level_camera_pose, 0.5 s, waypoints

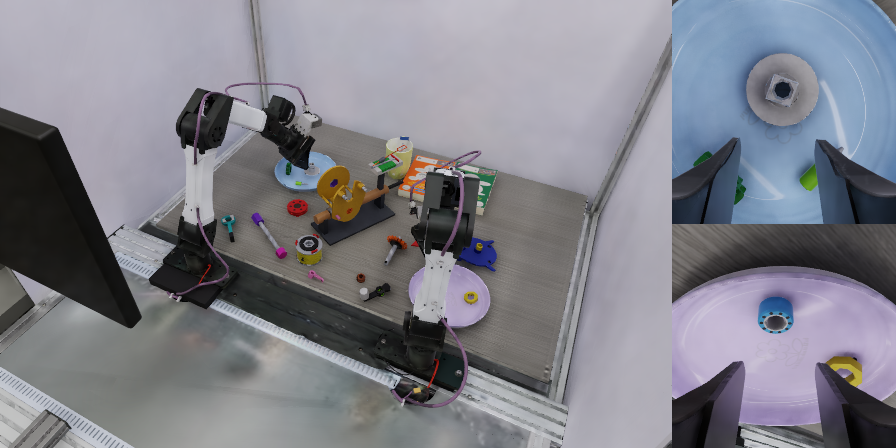R 258 940 839, 0 100 0, 95 0 31, 41. L -105 937 1276, 57 72 40, 57 1 -82, 39. Camera 1006, 0 69 73, 100 0 0
R565735460500600500595500531041 L474734569557572540557501418039

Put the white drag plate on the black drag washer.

R565735460501600500595499531040 L475733570556572540559500419038
